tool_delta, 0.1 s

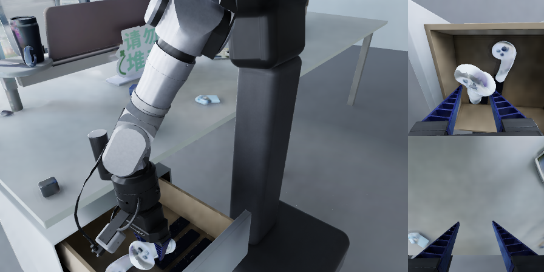R 41 382 1398, 0 100 1, 61 -1 79, 71. L -120 601 488, 5 100 -8, -77 9 63, 55. Camera 754, 0 51 86, 100 0 0

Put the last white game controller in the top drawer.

R500500500500500500501 L499501529500500500460
